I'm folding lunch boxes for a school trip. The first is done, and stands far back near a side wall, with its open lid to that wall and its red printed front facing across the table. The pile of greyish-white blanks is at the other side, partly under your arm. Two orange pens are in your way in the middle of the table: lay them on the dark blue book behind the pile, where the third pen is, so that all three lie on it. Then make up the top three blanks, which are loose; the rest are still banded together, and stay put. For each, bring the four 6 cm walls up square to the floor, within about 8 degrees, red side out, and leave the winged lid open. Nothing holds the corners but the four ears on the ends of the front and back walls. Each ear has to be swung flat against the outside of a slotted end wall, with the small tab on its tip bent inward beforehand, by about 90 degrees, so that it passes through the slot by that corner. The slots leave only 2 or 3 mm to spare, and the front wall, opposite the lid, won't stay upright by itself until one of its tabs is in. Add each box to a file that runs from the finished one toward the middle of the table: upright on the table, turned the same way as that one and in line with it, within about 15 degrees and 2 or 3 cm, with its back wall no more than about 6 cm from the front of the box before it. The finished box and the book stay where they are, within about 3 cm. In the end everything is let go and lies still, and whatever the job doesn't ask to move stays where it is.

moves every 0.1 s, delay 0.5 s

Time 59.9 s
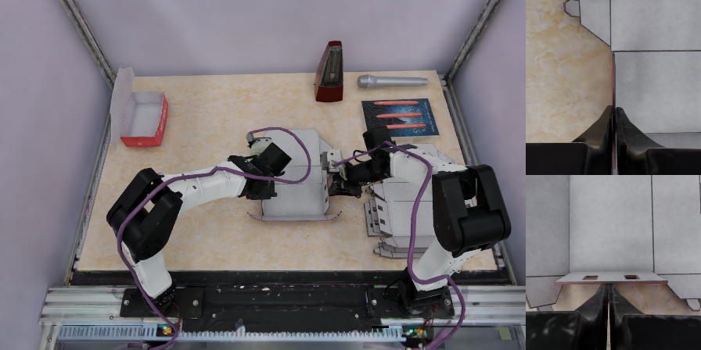C561 R536731363422562503503498600000 L491732366505587549600496497002

R511463486506500497500 L502501499
R502471481511501493500 L502501499
R496482476513503490500
R489494470515504487500
R487500473517507486500
R488500481520510485500
R488500486522512485500
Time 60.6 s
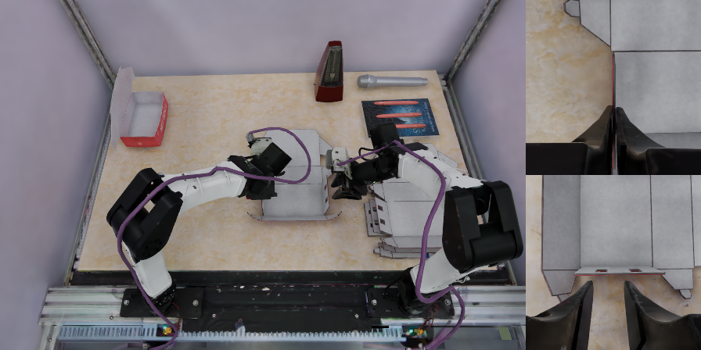C561 R538722360422562507503493600029 L491732366505587549600496497002

R489499489523514485500
R491499492523516486500
R499501502517516490500
R502505508516516492500
R503509511515516493500
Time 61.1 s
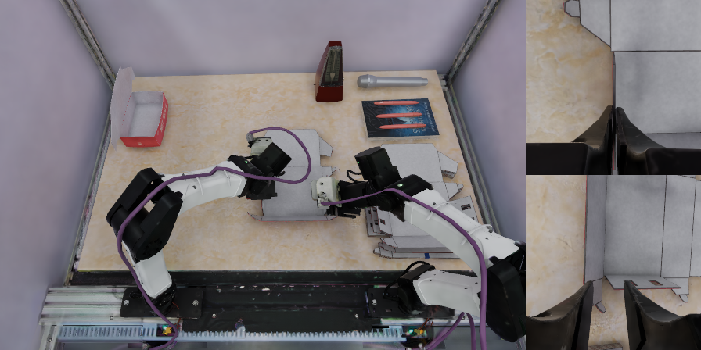C561 R531717346430569519497470595029 L491732366505587549600496497002

R501509508513513494500
R499510507509509497500
R502510513506510499500
R502512514505508500500
R501511511504506500500
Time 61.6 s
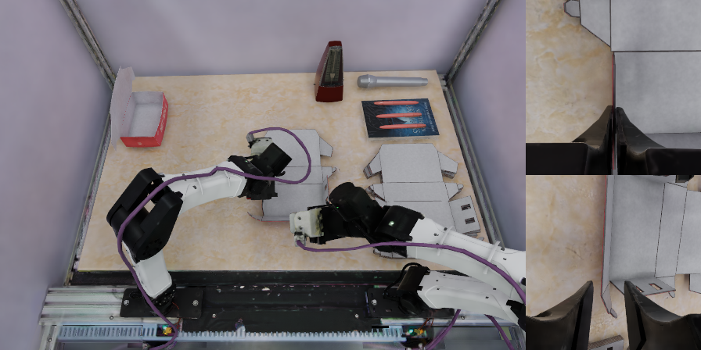C561 R525717338441571538496451587029 L491732366505587549600496497002

R500510510503505500500
R499508509503505500500
R498509508503504500500
R499509507503504500500
R500507506503504500500
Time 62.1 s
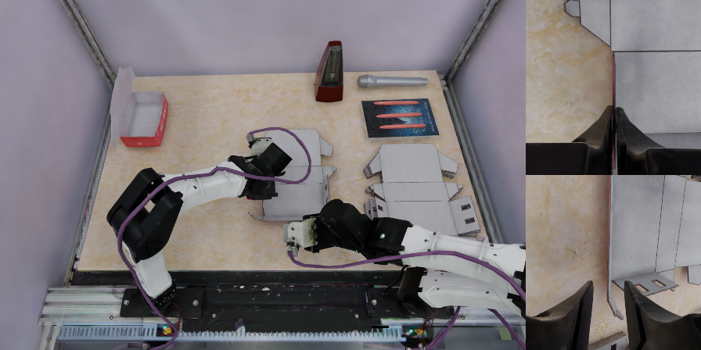C561 R524722337446571545498445583029 L491732366506587549600495497002

R500503507503504500500
R500501507503504500500
R501501507502503500500
R501502506502503500500
R501502506502503500500
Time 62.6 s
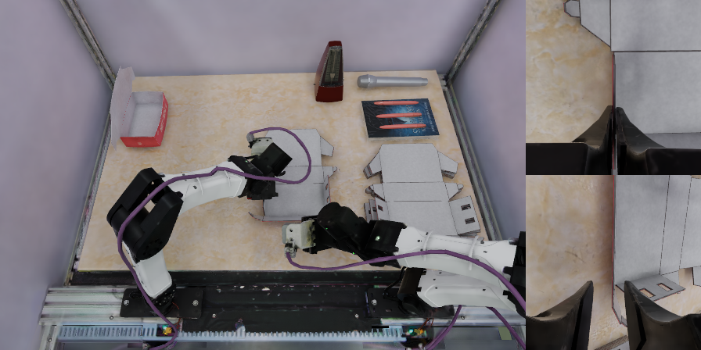C561 R524725338447571547498444583029 L492732366506587549600495497002

R502502506502503500500
R502502504
R502500503
hold
hold
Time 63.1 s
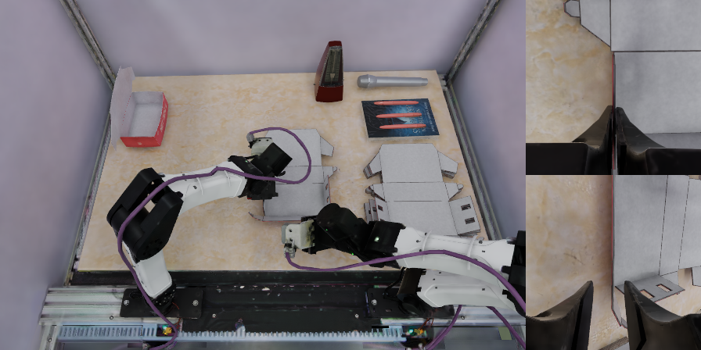C561 R524725338447570548499443582029 L492732366506587549600495497002

hold
hold
R499506504
R498511508
R498516512
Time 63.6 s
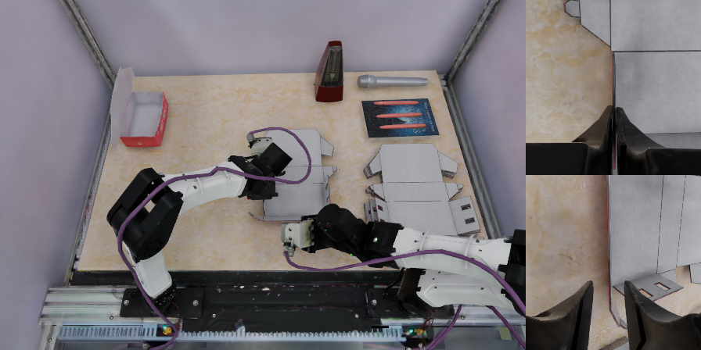C561 R524725339448569550501442581029 L492732366506587549600495497002

R498516512
R495509509
R493505507501496502500
R492504505501495502500
R493505505501495501500
R495505503500496501500
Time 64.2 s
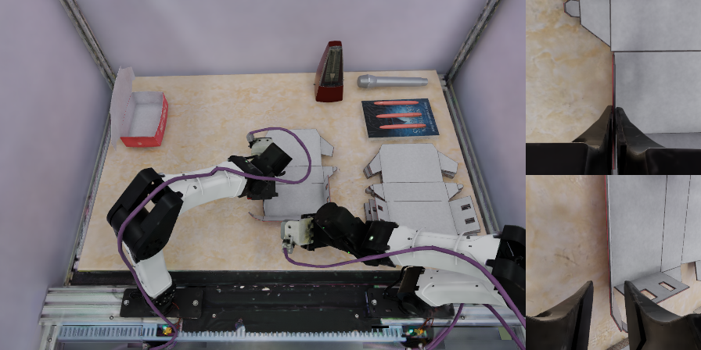C561 R525729342451570551503442582029 L492732366506587549600495497002

R495505503500496501500
R495504504500496501500
R495506504500496501500
R496505503500495500500
R495502501500495501500
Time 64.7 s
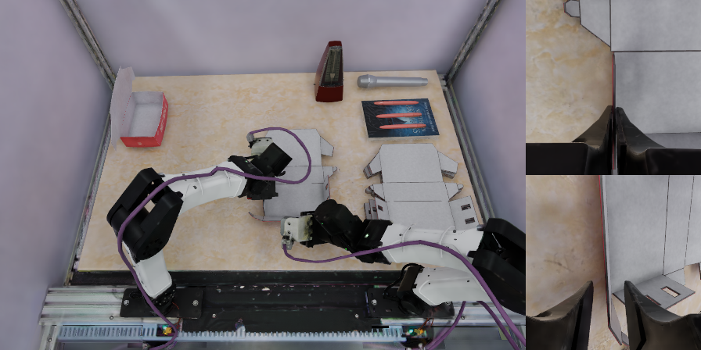C561 R525733345451570552504442581029 L492732366506587549600495497002

R495500499500495501500
R495499498500496501500
R496500498500496500500
R497500498500496500500
R497500498500496500500
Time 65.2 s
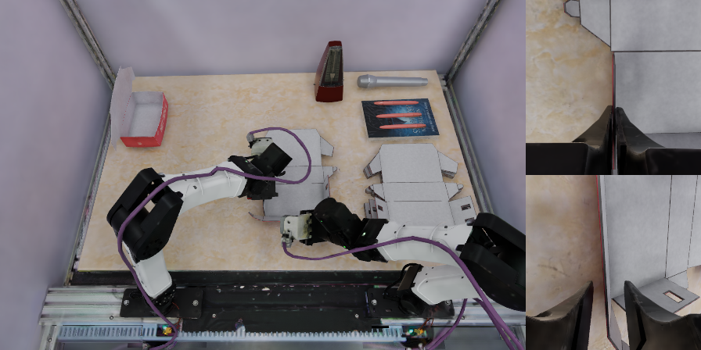C561 R525735347451570552504442581029 L492732366506587549600495497002

R498501498
R499501499
hold
hold
hold
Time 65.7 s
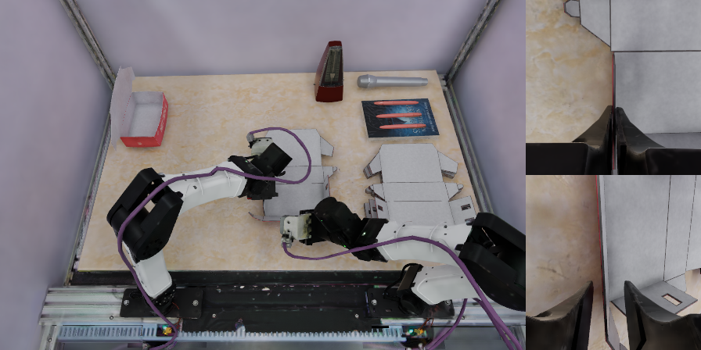C561 R524735347450569552503442581029 L492732366506587549600495497002

hold
hold
R500500500500501500470 L498501500500500500523
R500500500500501500470 L498501500500500500523
R500500500500501500481 L498500500500500501520
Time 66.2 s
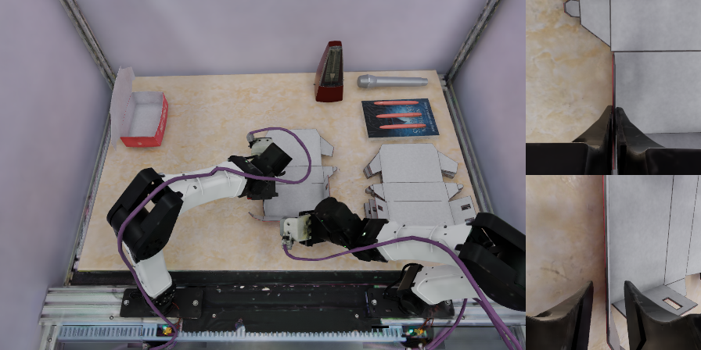C561 R524735346448569550501442581029 L492732366506587549600495497002

L498492506503499501500
L499488508504498500500
L499488508504498500500
L499488508504498500500
L499488508504498500500
L499490507503499500500
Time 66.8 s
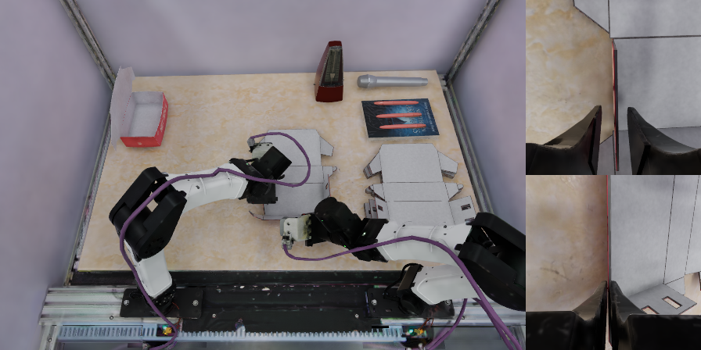C561 R524735346448569550501442581002 L492736363507589545600494496024

L499492505
L499495502
L499496501
L500497500
L500498500
hold
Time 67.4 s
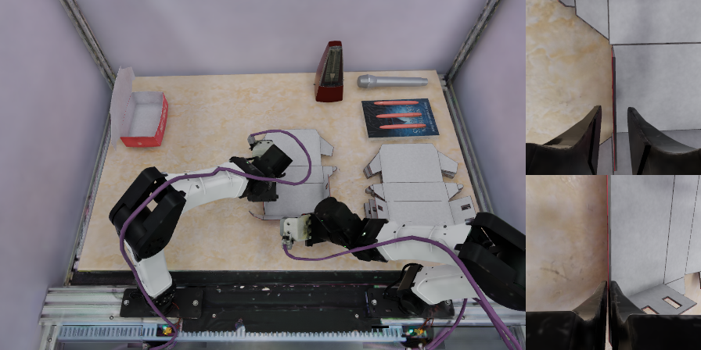C561 R524735346448569550501442581002 L492734365506588547600495496024

hold
L500487499500500500540
L500473499500500500540
L500460500500500500540
L499454500500500499528
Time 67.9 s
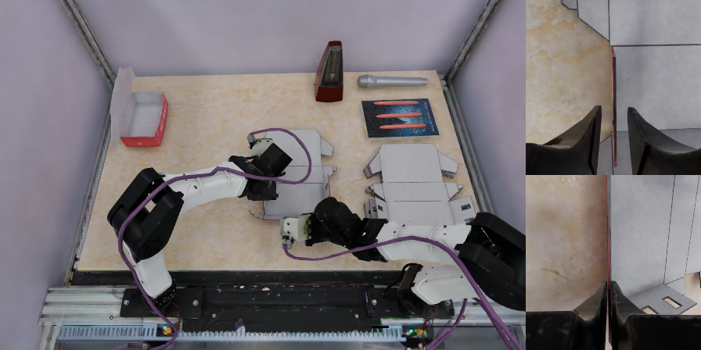C561 R524735346448569550501442581002 L492733365507587548600494496024

R501499503493500500498 L494470507498501493523
R501498505486499500498 L489488513495502488511
R500497506480499500498 L486502519492503482500
R498497504476498500498 L489508524492505478500
R496501497473495500498 L496509522492508475500
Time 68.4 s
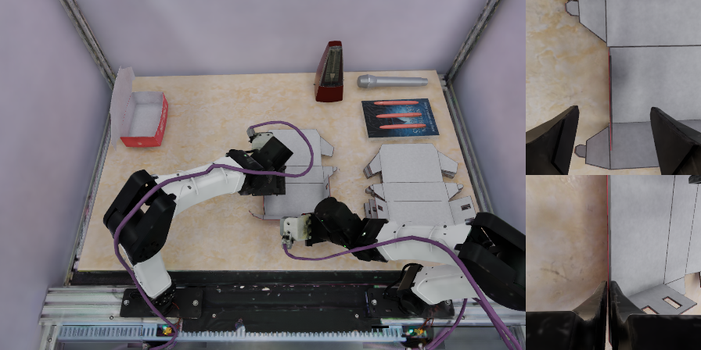C561 R524735346448569550502442581002 L492727366507587549600494496067

R497504493471494501498 L504506522494510472500
R498505490470494501498 L506503524495511471500
R499505489470494501498 L507504524495511470500
R499504489470494501498 L506507524495511470500
R499503489470494502498 L506511523494511471500
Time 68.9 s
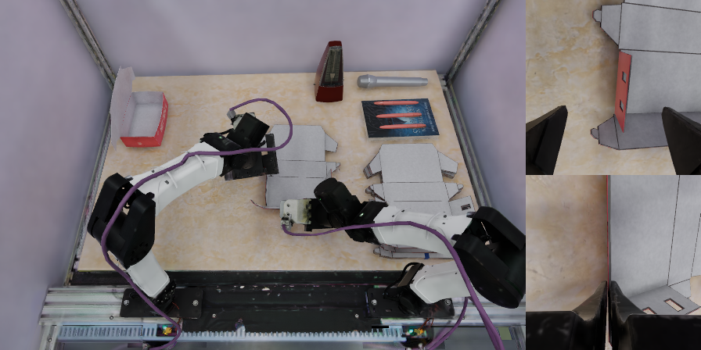C561 R525733352450575543505453588002 L487717374520586547597477501089

R500503485476493501498 L506512523494511471500
R501503481483493501498 L507510523495511471500
R502503479489493500498 L508509524497511473500
R502503479491494500498 L508507526498510474500
R501502480492494501498 L509511525499509478500
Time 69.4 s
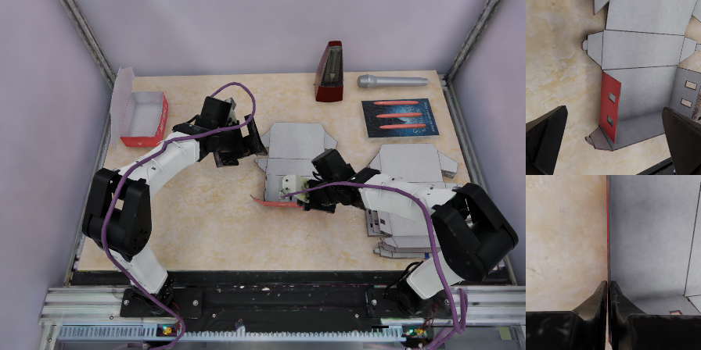C561 R524734356449584520507481598002 L483715386547577543585448501089

R501502481492494501498 L509515521500507482500
R502502482492495500498 L508516515500506486500
R502502483492497500498 L508516510500505489500
R501502486493498500498 L506513509500505491500
R502502492496500500498 L505513509500504493500
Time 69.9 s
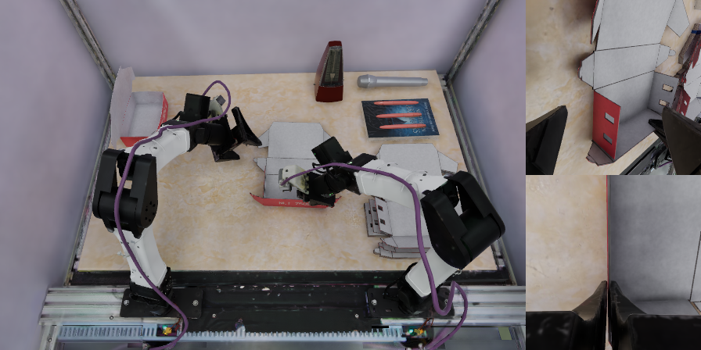C561 R524734357448585511506491599002 L481720395567565536569428501089

R502502495 L504513507500504494500
R501502497 L503514505500503494500
R501502497 L503514504499503494500
R502502498 L502515504499503495500
R502502498 L502515504499503495500
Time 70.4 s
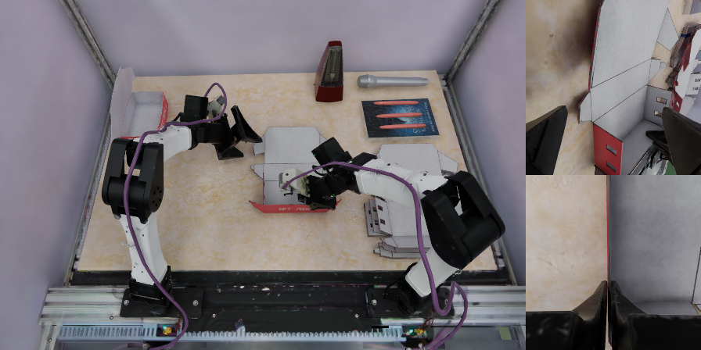C561 R524734353447585504501496600002 L482725400574559534562422500089

R502502498 L502513503499503495500
R501502498 L502509502499503495500
R502502498 L502507501499503495500
R502502498 L502506501499503495500
R502502498 L502507500499503495500
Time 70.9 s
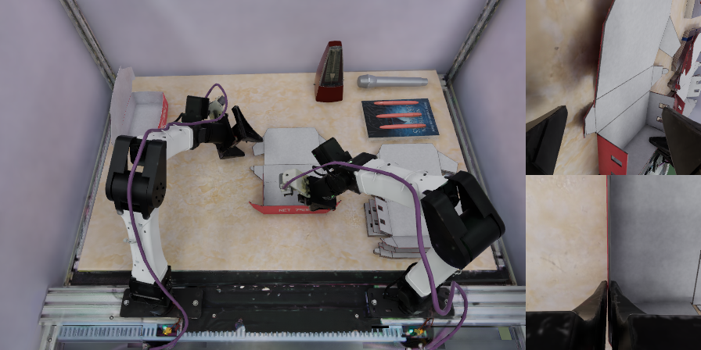C561 R524734353447585503501497600002 L483728402574558534562421499089

R501502498 L502507500499503495500
R501502499 L502507499499503495500
R501502499 L502504499499502496500
R502502499 L502500499
R502502499 L502498499
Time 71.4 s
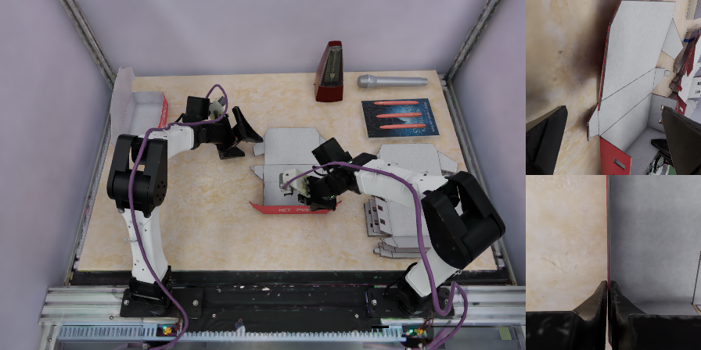C561 R524734353447585503501497600002 L483729403574558534562421499089

R501502499
R501502499
R501502499
R502502499
R501502499
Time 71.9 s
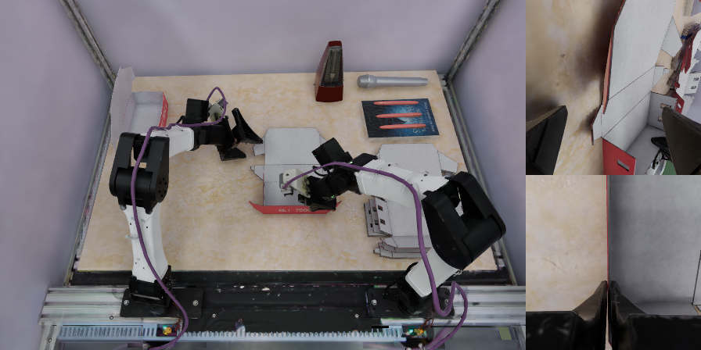C561 R524734353447585503502497600002 L483731403578555532558419499089

R501502499
R501502499
R501502499
R502502499 L509505504
R501502499 L518508509500499501500
R501502499 L527508509
R501502499 L533506508
R502502499 L529495501508504502500
R502502499 L521485497515508502500
R501502499 L510481495519510501500
R501502499 L504478492522512501500
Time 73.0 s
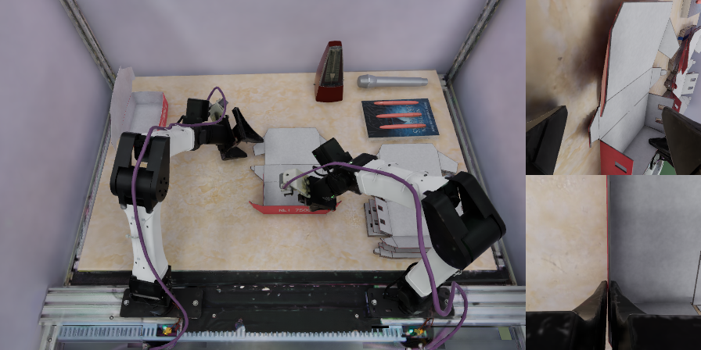C561 R524734353447585503502497600002 L485731404578554532557418500089

R501502499 L502474488523513501500
R501502499 L503469486525515500500
R501502499 L504467485526516500500
R501502499 L504469483526516499500
R502502499 L503471482525516499500
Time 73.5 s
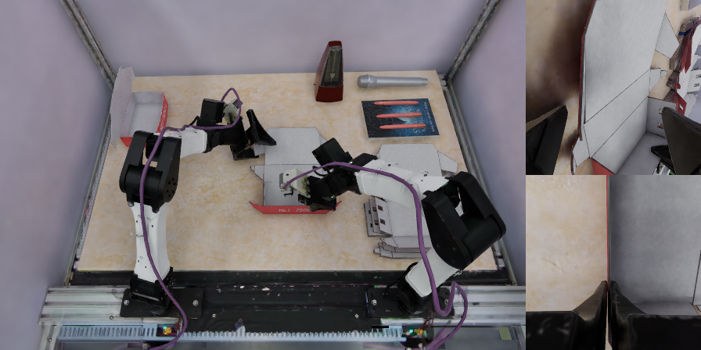C561 R524734353447585503502497600002 L493732402579553530558419491089

R501502499 L503473481525516499500
R501502499 L504473480525517499500
R501502499 L504473478525517499500
R502502499 L504473477525518498500
R502502499 L503474477524518498500
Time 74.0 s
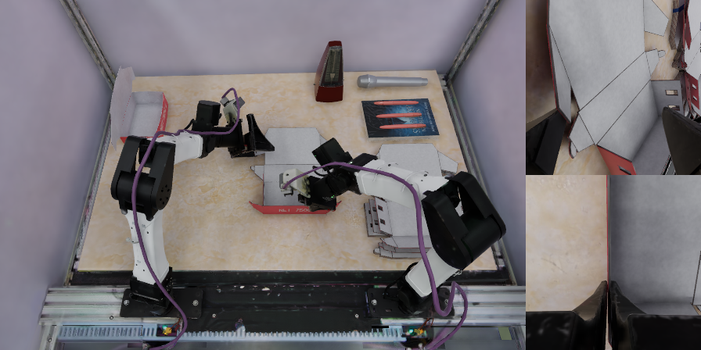C561 R524734353447585503502497600002 L492727398583547529555424466089

R501502499 L503477476524518498500
R501502499 L503478474524518498500
R501502499 L503479473524518497500
R501502499 L503480472524519497500
R501502499 L502483472524519497500
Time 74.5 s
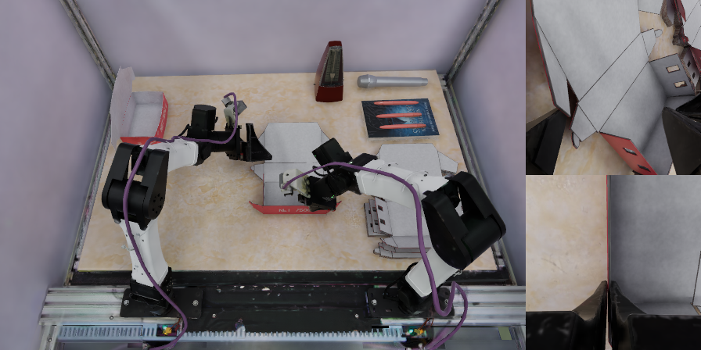C561 R524734353447585503502497600002 L491724392586542527550433445089

R501502499 L502485472523519498500
R502502499 L501486471523519497500
R501502499 L501487471523518497500
R501502499 L501489470522518497500
R501502499 L500491471521518497500
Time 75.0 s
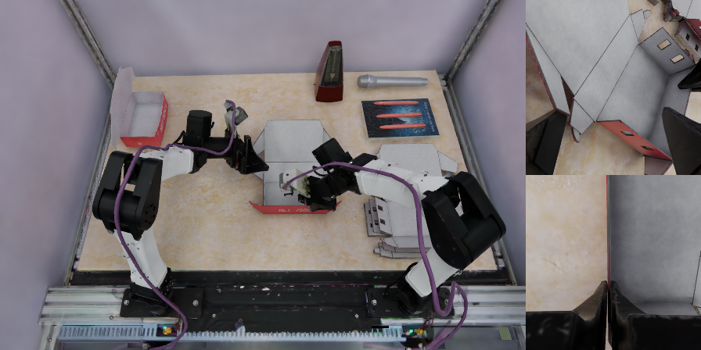C561 R524734353447585503502497600002 L490721385591537521539449423090

R501502499 L500492472521518498500
R502502499 L500493472520518498500
R501502499 L500495471519517498500
R502502499 L500496472517516497500
R501502499 L500496474515515497500
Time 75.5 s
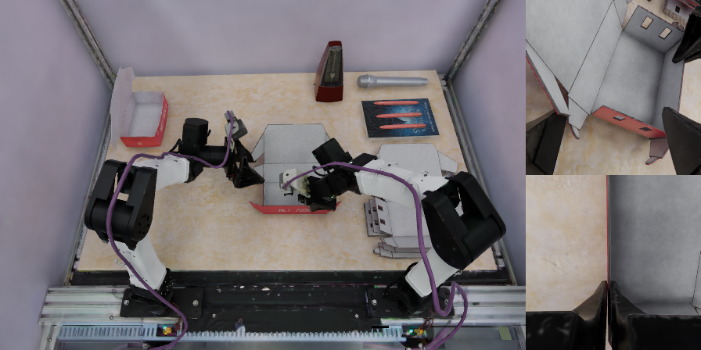C561 R524734353447585503502497600002 L489720377594533514525468409090

R502502499 L500496476513514497500
R501502499 L501495479509512497500
R502502499 L501495479507510497500
R501502499 L502495479504508497500
R501502499 L502495477503507497500
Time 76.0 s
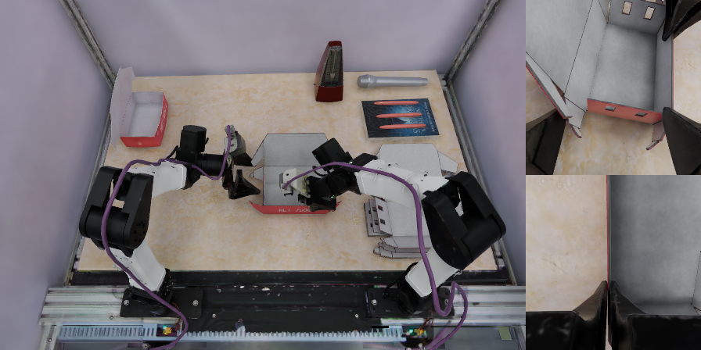C561 R524734353447585503502497600002 L487720372595531507511488401090

R501502499 L502495480502506497500
R502502499 L503495483501505497500
R502502499 L503495487501505497500
R501502499 L503494488501504497500
R501502499 L503494489500504497500
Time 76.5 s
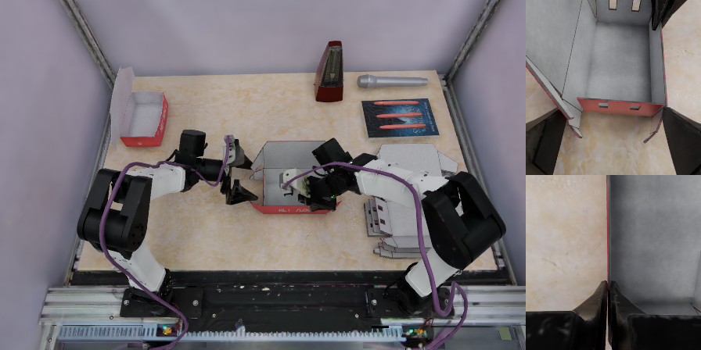C561 R524734353447585503502497600002 L487721368595531503503498400090

R501502499 L503494489500504497500
R502502499 L503494491500504498500
R501502499 L502495494501503498500
R501502499 L502497495
R501502499 L501500496
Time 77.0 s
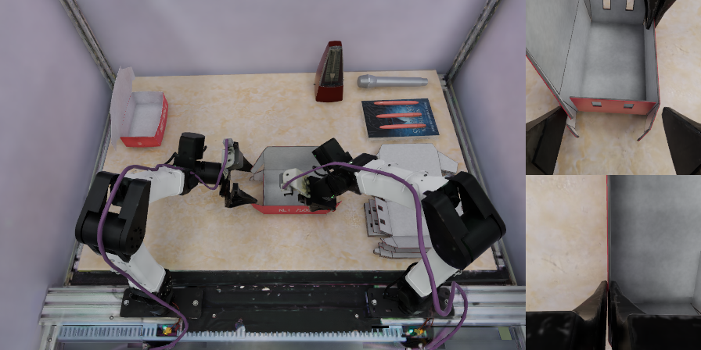C561 R524734353447585503502497600002 L487721367595530502502499400090

R502502500 L501502498
R502502500 L500502499
R502502499 L500502499
R501502499 L500502499
R501502499
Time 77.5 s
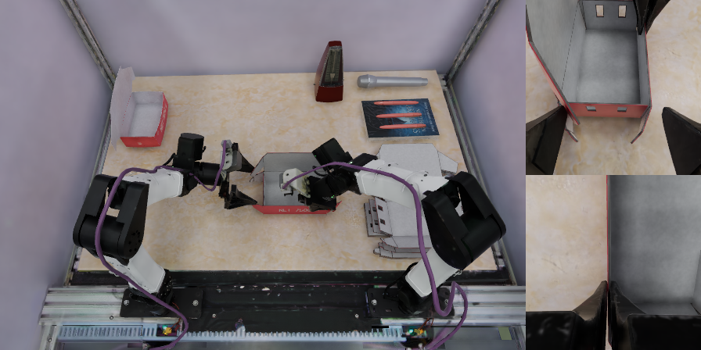C561 R524734353447585503502497600002 L487719365596527500500500400090

R501502499
R501502499
R501502499
R501502499
R501502499
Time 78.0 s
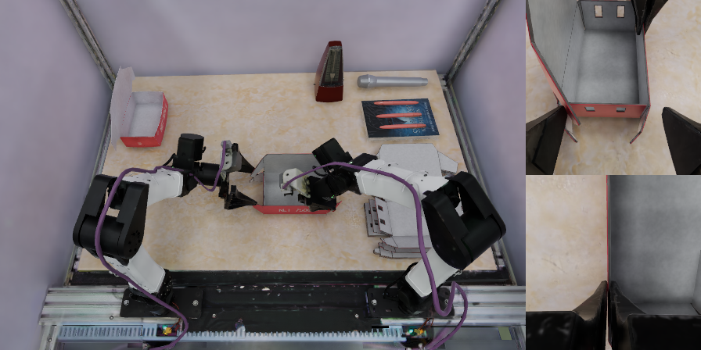C561 R524734353447585503502497600002 L487719364596527499499501400090

R502502499
R502502500
R502502500
R501502499 L500501498
R501502499 L500502495
R501502499 L500502492
R501502499 L500502492
R501502500 L500501494
R501502501 L501501496
R502502501 L501501497
